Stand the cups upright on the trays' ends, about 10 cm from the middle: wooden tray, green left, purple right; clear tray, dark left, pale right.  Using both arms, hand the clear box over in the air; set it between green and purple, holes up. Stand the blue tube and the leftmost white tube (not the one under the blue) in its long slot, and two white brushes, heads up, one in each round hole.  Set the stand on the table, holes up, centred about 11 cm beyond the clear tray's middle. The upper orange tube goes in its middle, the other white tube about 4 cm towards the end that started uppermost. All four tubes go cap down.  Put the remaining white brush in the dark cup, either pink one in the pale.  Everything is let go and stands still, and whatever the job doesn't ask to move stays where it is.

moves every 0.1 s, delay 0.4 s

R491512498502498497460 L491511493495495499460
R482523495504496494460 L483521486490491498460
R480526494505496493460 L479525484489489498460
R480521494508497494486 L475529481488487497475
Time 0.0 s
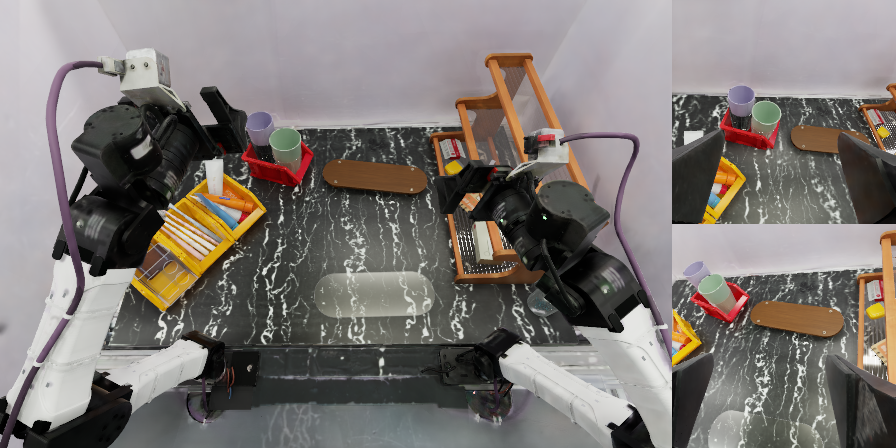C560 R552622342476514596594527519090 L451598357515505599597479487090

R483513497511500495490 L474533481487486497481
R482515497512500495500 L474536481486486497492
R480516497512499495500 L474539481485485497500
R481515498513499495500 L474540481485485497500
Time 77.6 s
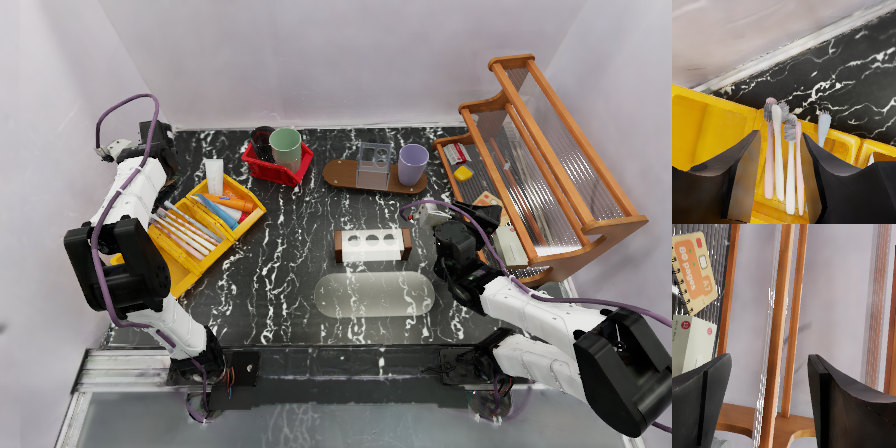C560 R584673355548515586515402509061 L382678368429568518536514592028

R516509494499506494500
R517510494498506494500
R514509492498505495500
R511507492498504496500
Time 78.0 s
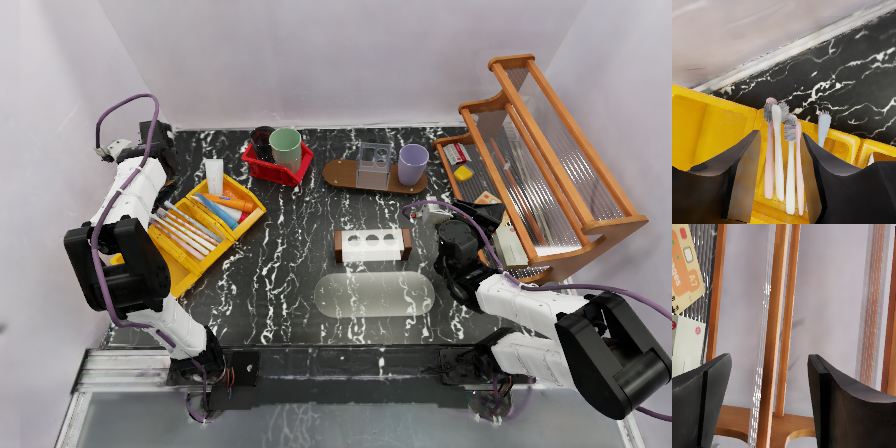C560 R586673356551512585510401508061 L382678368429568518536514592028

R508507492498503497500
R508509491497503497500
R509510491497503497500
R509510491497503497500
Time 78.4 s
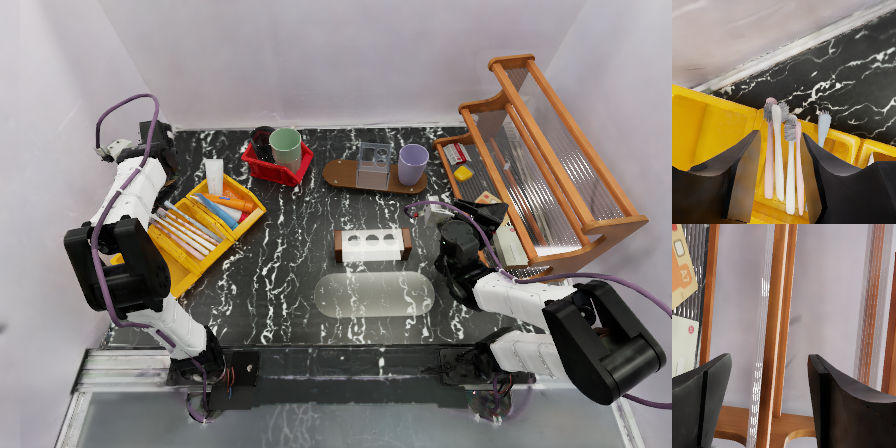C560 R588673357553510584507401507061 L382678368429568518536514592028

R509510491497503498500
R509510491497503498500
R509510491496503498500
R508510491496503498500
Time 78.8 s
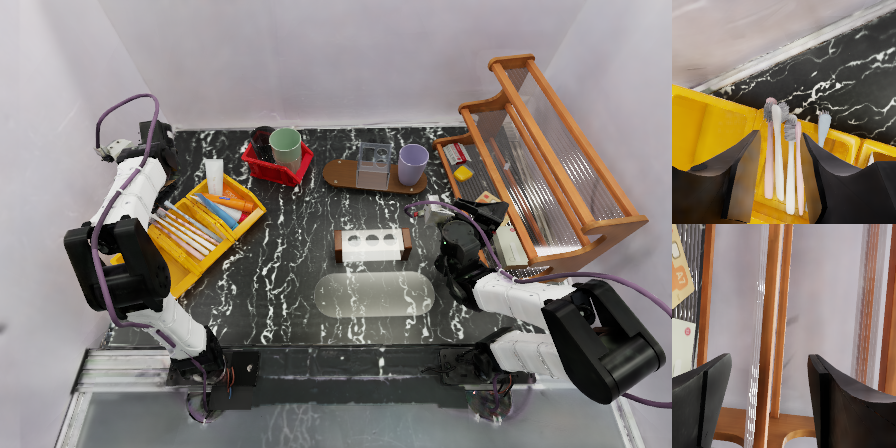C560 R588673357553509584507400507061 L382678368429568518536514592028

R508510491496503498500
R508510491496503498500
R508510491496503498500
R508510491496503498500
R508510492497503498500
R507507494498503499500
R504503496
R502500498
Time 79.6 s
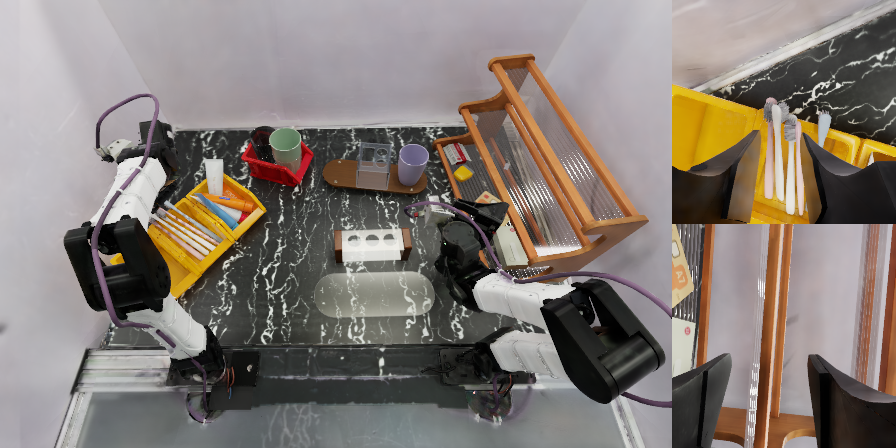C560 R589674356554510584506400507061 L382678368429568518536514592028

R501501499
hold
R506501507
R511502515
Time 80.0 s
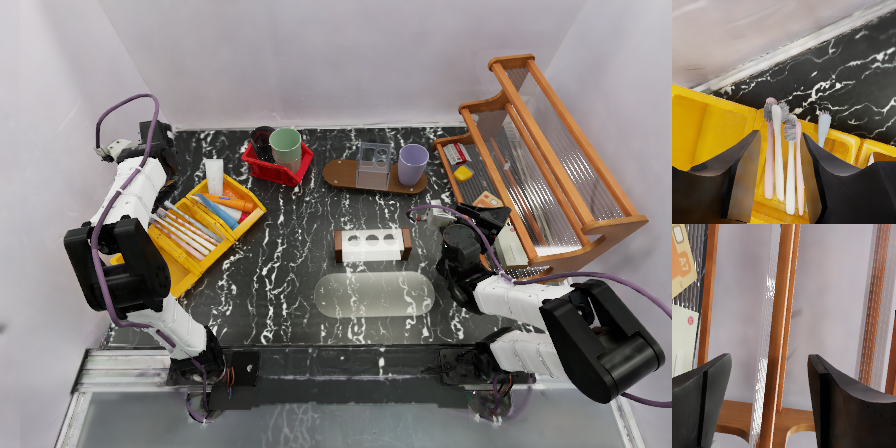C560 R590675355555511583505401509061 L382678368429568518536514592028

R515502522
R511499527501497500500
R503492527504495501500
R499487527506494502500
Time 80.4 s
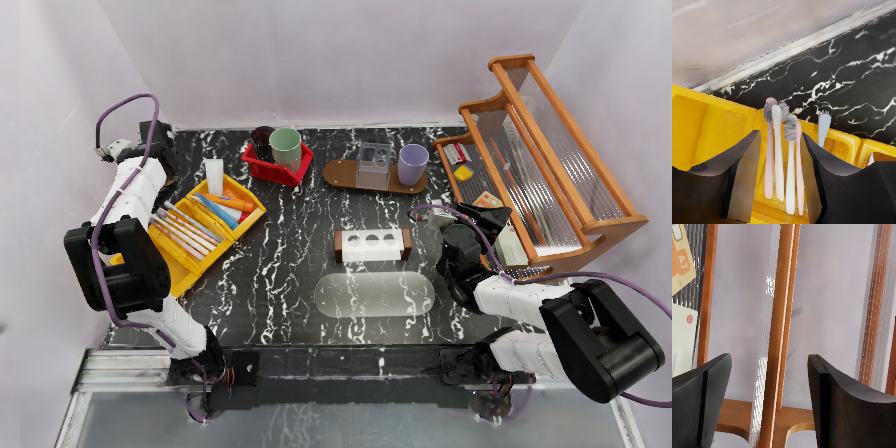C560 R593676355558511581505401510061 L382678368429568518536514592028

R498487525506494502500
R499489523505495501500
R500490522505496501500
R498490519505496501500
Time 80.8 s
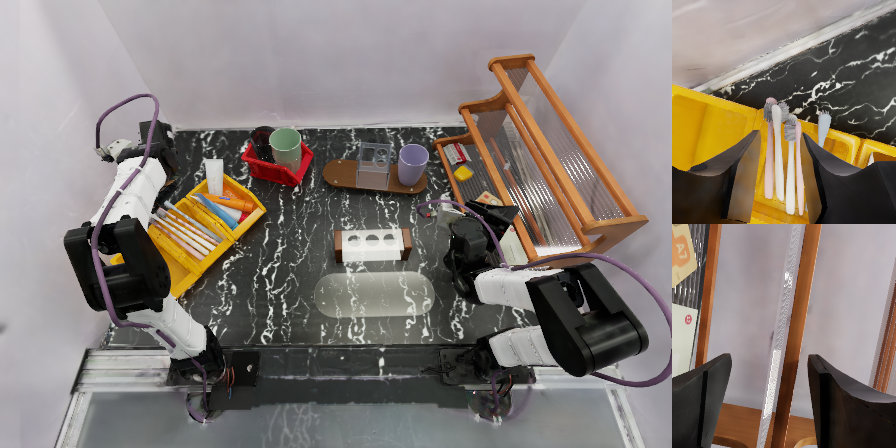C560 R598679359559514579504401514061 L382678368429568518536514592028

R498489519505496501500
R498489519505496501500
R499489520505496501500
R498490517505496501500
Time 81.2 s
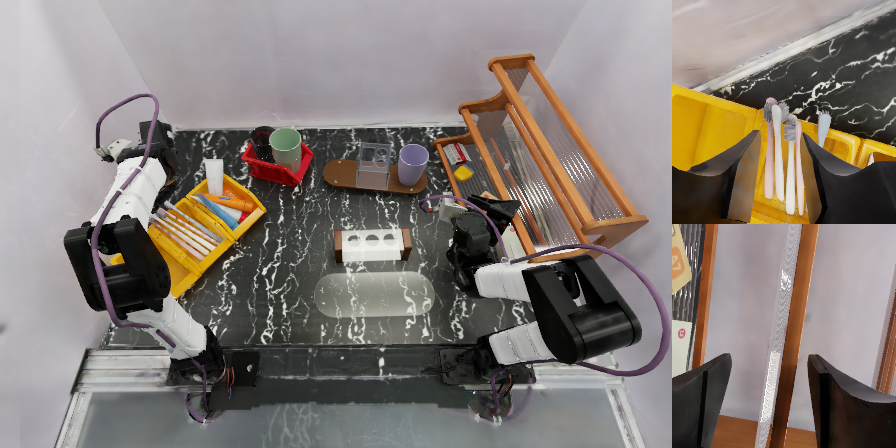C560 R600679362559514579505401514061 L382678368429568518536514592028

R497489514505496501500
R495489512505496501500
R495489512505497501460
R495489511505497501460
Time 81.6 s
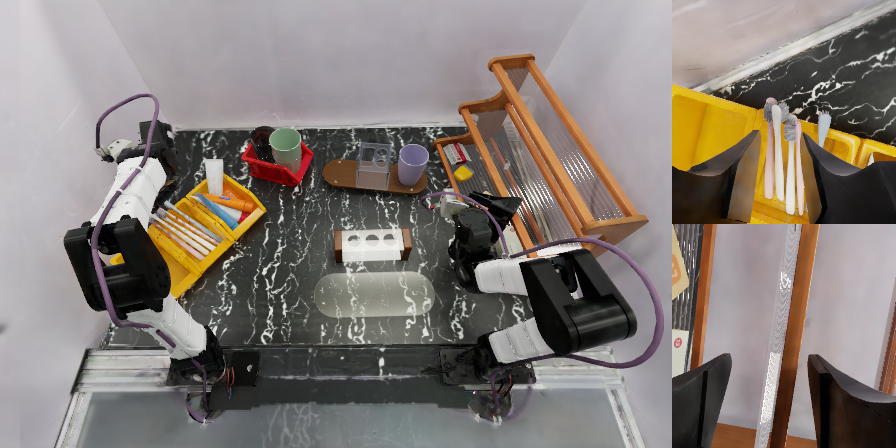C560 R601679364559514580505401513061 L382678368429568518536514592028

R495489511505497501460
R495497509501497500475
R495497509501497500476
R496497509501497500476
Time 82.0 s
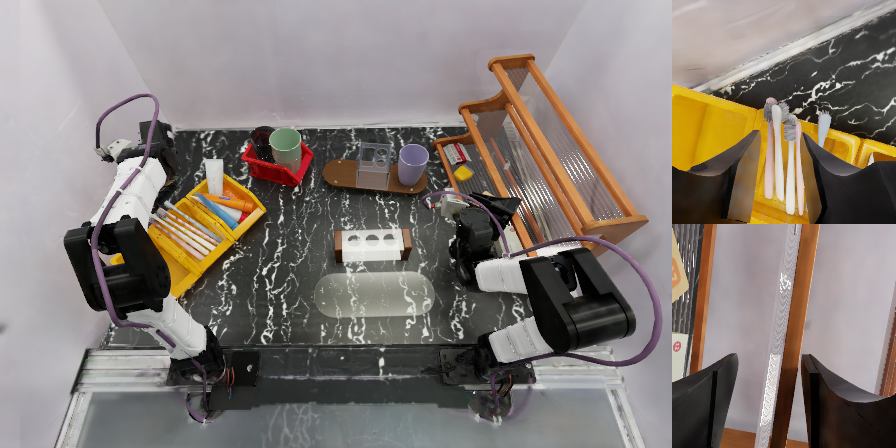C560 R601677365559511580506401510025 L382678368429568518536514592028

R495497509501497500490
R495497509501497500490
R495497509501497500490
R495497509501497500490
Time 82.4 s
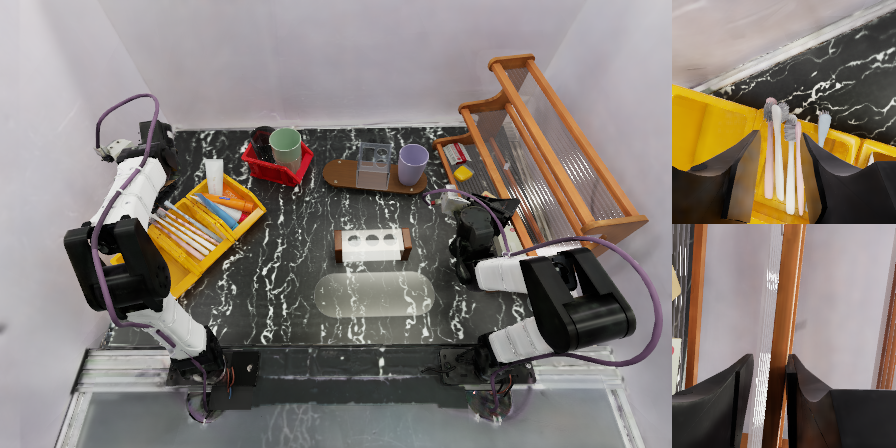C560 R601677365559511580506401510026 L382678368429568518536514592028

R496497509501497500490
R495497509501497500490
R495497509501497500490
R495497509501497500490
R495497509501497500490
R495497509501497500490
R495497509501497500490
R495497509501497500490
R492497509501498500490
R488497510501500500490
R484498510501501500490
R482498511500503500490
R479498511500503500490
R478498510500503501490
R478499510499503501490
R479499509499502500490
R483499508
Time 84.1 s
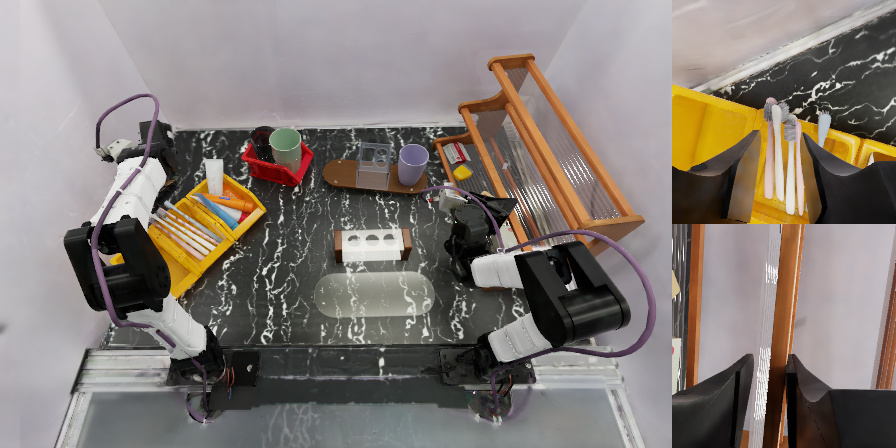C560 R599677366563510577506401508025 L382678368429568518536514592028

R484499508499501500490
R483499508499501500490
R482499508
R482500507498501500490
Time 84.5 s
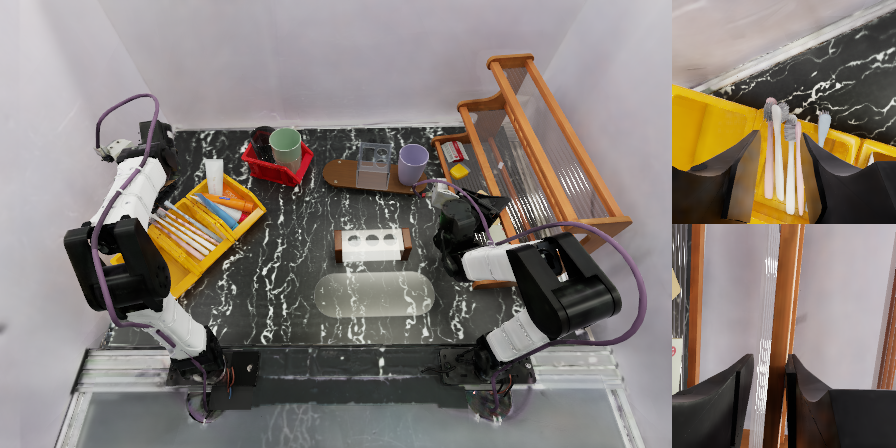C560 R595677367566510574507401508025 L382678368429568518536514592028

R482500507498501500490
R483500507498501499490
R485500506
R488500506
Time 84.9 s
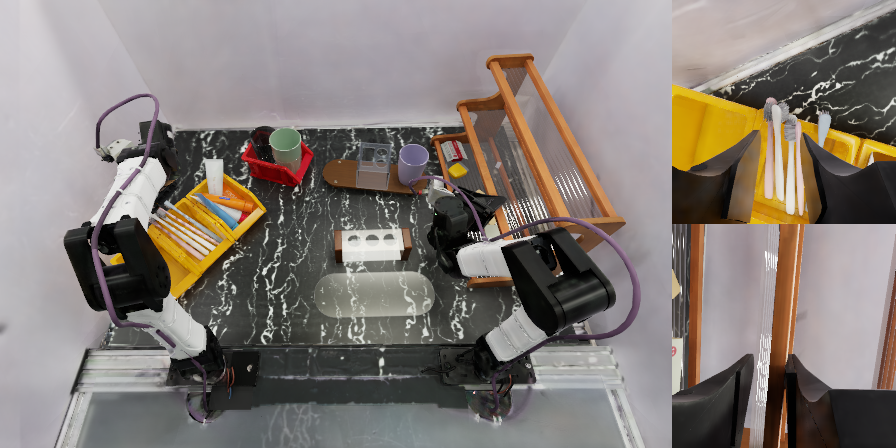C560 R593677367569511572508401507025 L382678368429568518536514592028

R489500506
R489500506
R489500506
R489500506
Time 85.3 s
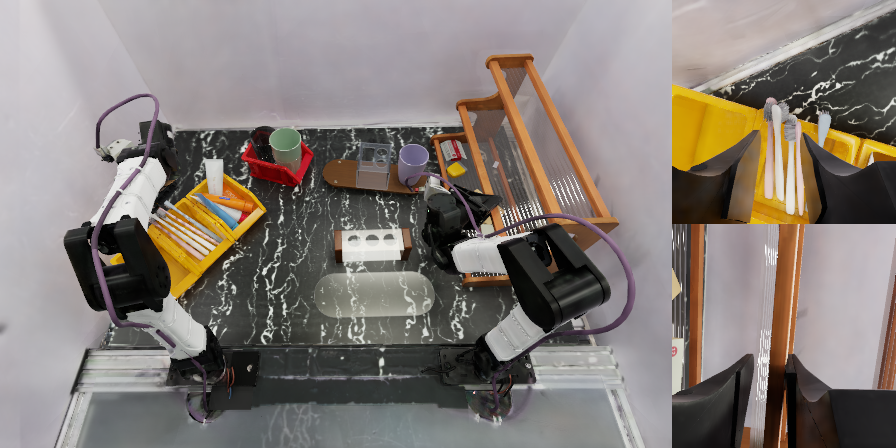C560 R591677368570510570508401507025 L382678368429568518536514592028

R490500505498498499490
R492500505498497500490
R494500504498497500490
R495500504498497499490
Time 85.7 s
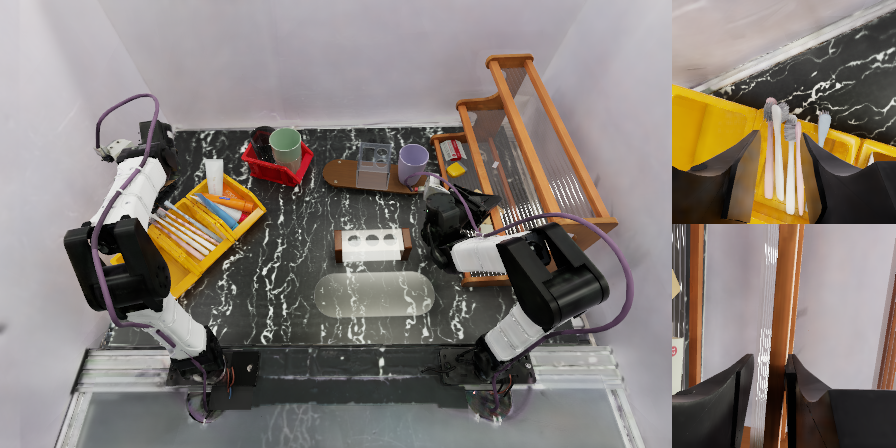C560 R591677368571510569508401507025 L382678368429568518536514592028

R496500504498497499490
R496499504498496499490
R496500504498496499490
R495500506498496499490
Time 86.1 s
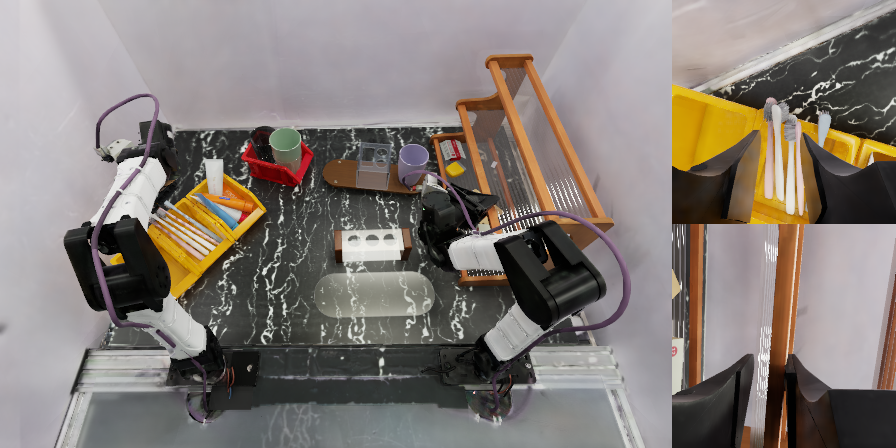C560 R590677368572510569508401506025 L382678368429568518536514592028

R493499507498497499490
R492499508498497499490
R491499509498496499490
R493499509498496499490
R494499508498495500490
R494499508498495500490
R494499508498495500490
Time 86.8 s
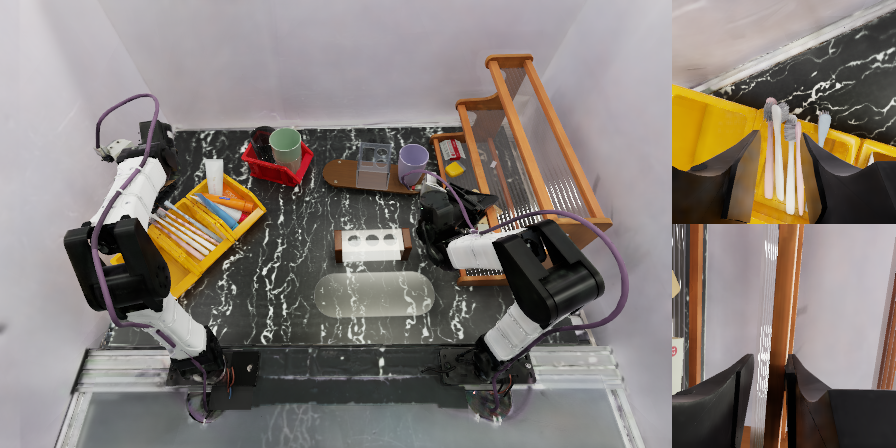C560 R589677368573510568508401506025 L382678368429568518536514592028

R494499508498495500536
R494499508498495500536
R495499508499495500534
R499499505
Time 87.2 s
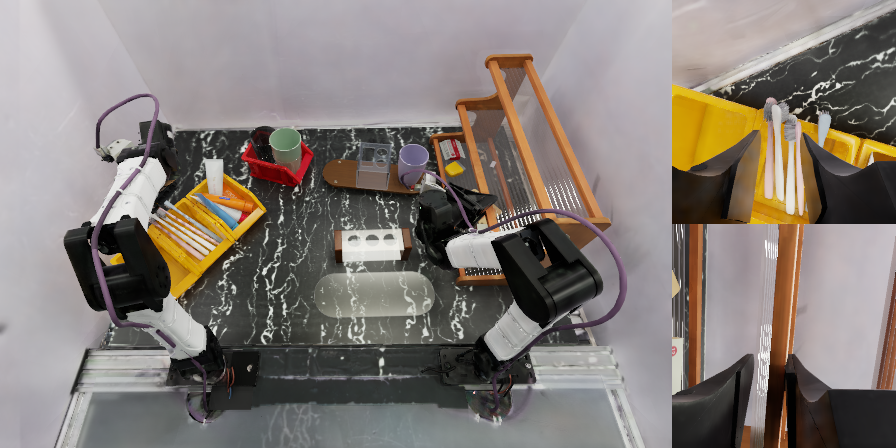C560 R589677368573510568508401506025 L382678368429568518536514592028

R501500503
R502500503
R502499503
R502499503
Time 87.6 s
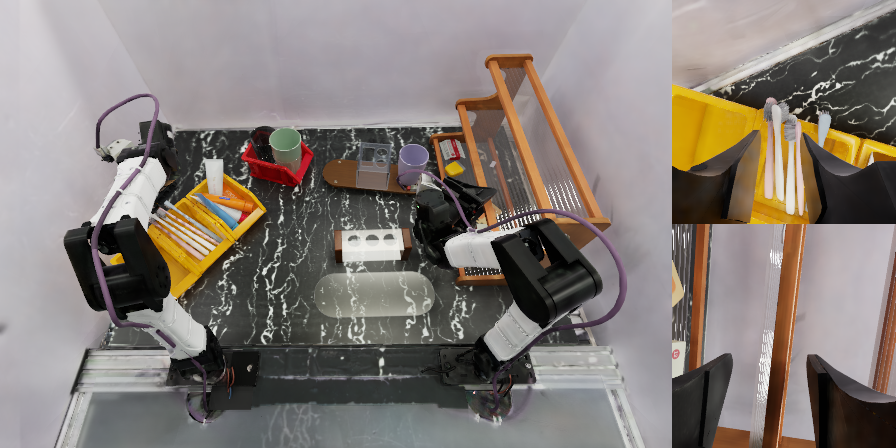C560 R587677370570511570506401510060 L382678368429568518536514592028

R502498502
R493497494
R485495485
R479494477
R480490471503502503500
R487488473505502507500
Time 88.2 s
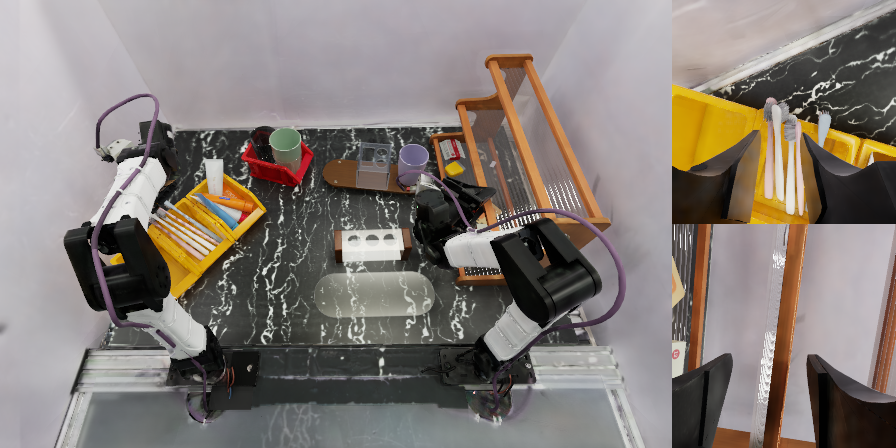C560 R586678370570512571506401511060 L382678368429568518536514592028

R490489478505501510500
R491489487506498516500
R490490493506495520500
R488492498506492523500
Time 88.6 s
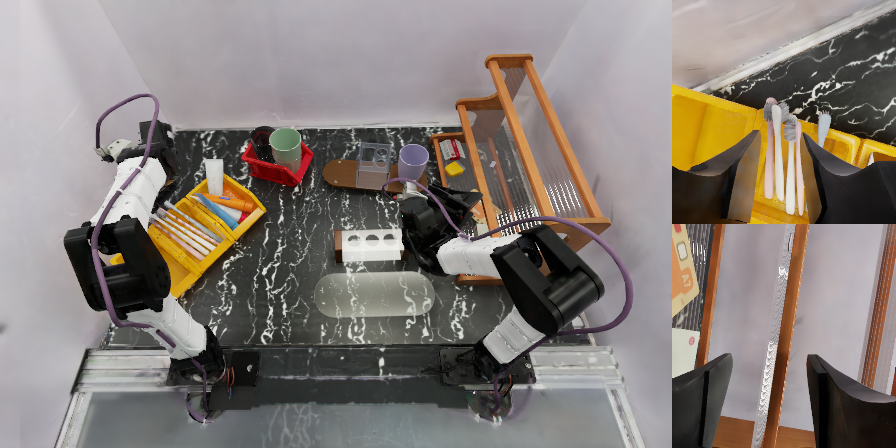C560 R576677365565513575505401513060 L382678368429568518536514592028

R485494501505489526500
R482495503505487527500
R480495504505486528500
R478493505505485528500
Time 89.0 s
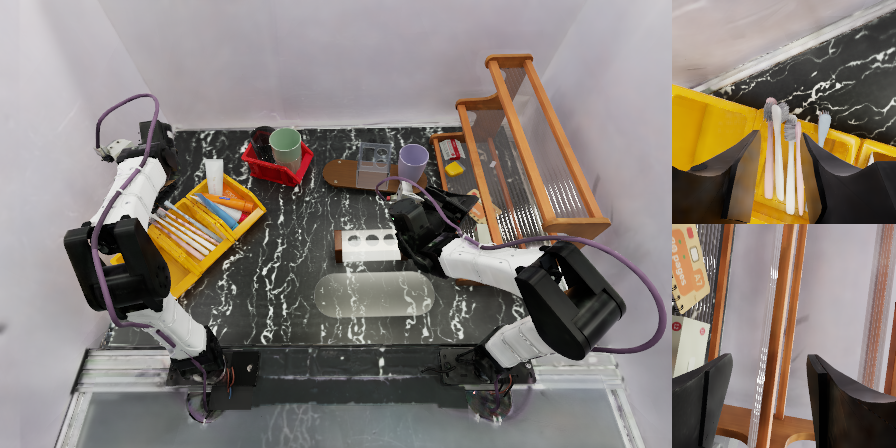C560 R572673362559519578518402510060 L382678368429568518536514592028

R477492506505485528500
R476491505505484529531
R477490504506484529531
R479489502506484530522
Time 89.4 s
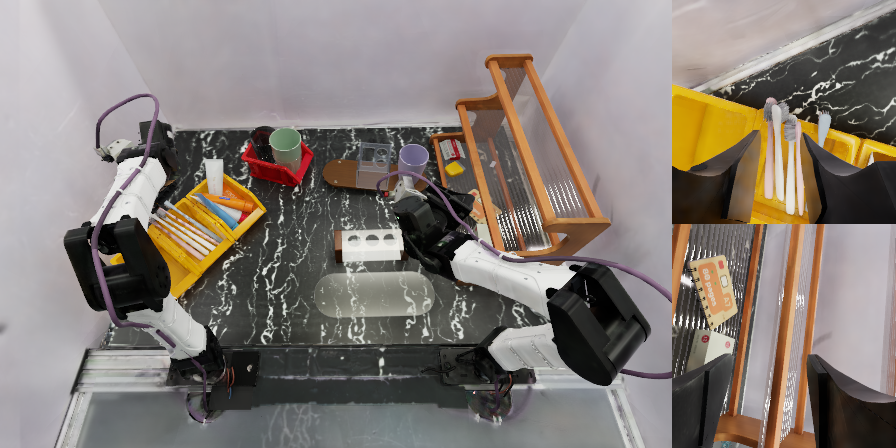C560 R567672362542529586540409512060 L382678368429568518536514592028

R481490500506485529500
R484494497504485529500
R488498495503485528500
R490501492503485527500
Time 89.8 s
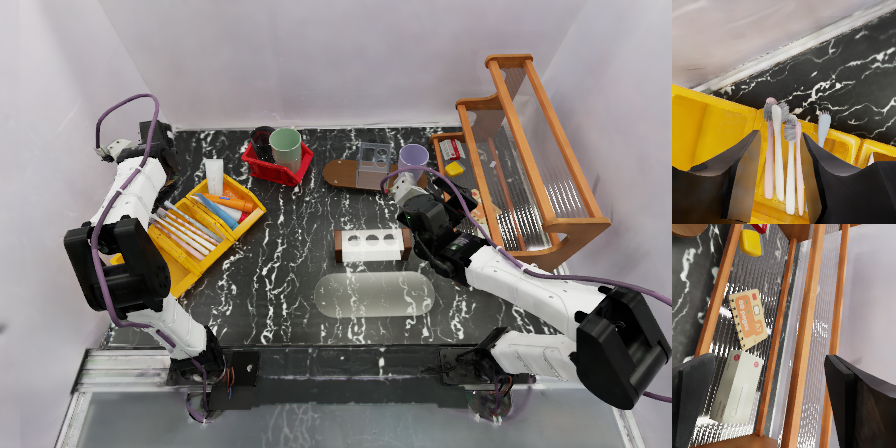C560 R560669362523533591556418516090 L382678368429568518536514592028

R490500490503484527500
R490498488503484527500
R490495488504483528500
R491495485504483528500
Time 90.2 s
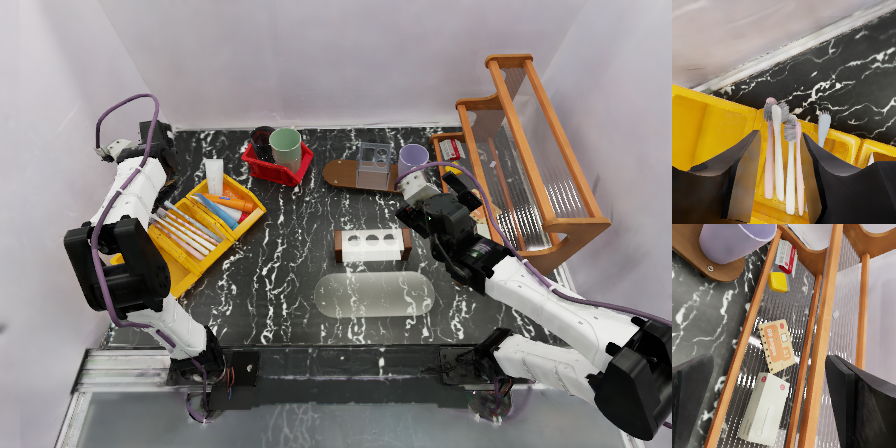C560 R557665361502533594572434521090 L382678368429568518536514592028

R491496483504482528500
R490494482504481528500
R490492481504481528500
R489491480505480527500
